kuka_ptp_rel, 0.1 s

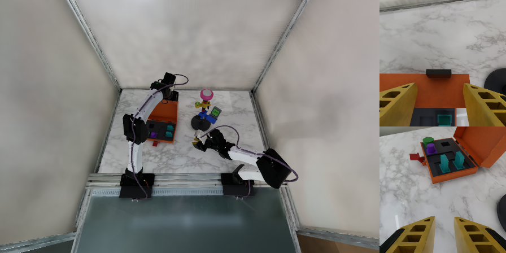R joints 42 71 22 18 -21 -13, 217 -40 103, 37 78 -50, 90 -43 0, 22. L joints -23 122 122 -59 -8 -13, 496 115 199, 52 -8 -85, -14 -99 0, 54. Camera -172 13 969, 50 -2 -87, -1 -100 2

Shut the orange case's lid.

L: PTP_REL {A1 -0.04, A2 0.41, A3 -0.01, A4 0.41, A5 -0.02, A6 -0.03}
